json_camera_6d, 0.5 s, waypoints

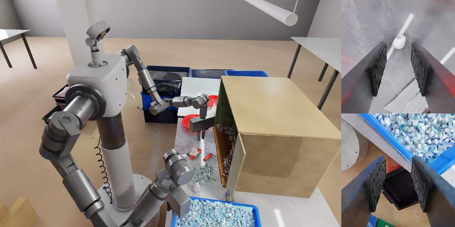R 6 403 853, 1 83 56, 56 46 -69, 27. L 206 168 1425, 1 82 57, 91 -25 34, 27. Base. Camera 967, 0 -83 -56
{"right": {"position": [0.006, 0.403, 0.853], "rotation": [0.829, -0.321, 0.457, 0.559, 0.465, -0.687], "gripper": 0.027}, "left": {"position": [0.206, 0.168, 1.425], "rotation": [-0.420, -0.512, 0.750, 0.907, -0.246, 0.341], "gripper": 0.027}, "base": [0.000, 0.000, 0.000]}

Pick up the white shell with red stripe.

{"right": {"position": [0.006, 0.403, 0.853], "rotation": [0.829, -0.321, 0.458, 0.559, 0.464, -0.687], "gripper": 0.028}, "left": {"position": [0.206, 0.176, 1.428], "rotation": [-0.420, -0.510, 0.750, 0.907, -0.244, 0.342], "gripper": 0.027}, "base": [0.000, 0.000, -0.001]}
